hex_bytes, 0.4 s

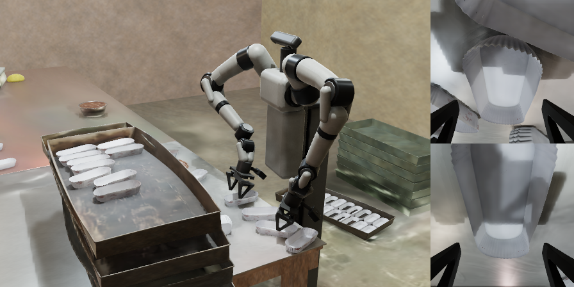R 84 866 1799, -28 95 -13, 44 1 -90, 81. L 238 866 1553, -31 93 19, -32 9 -94, 81. Camera 914, 0 34 94, 100 0 0

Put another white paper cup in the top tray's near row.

81E7E88877F87F48021588388098747FE808805162
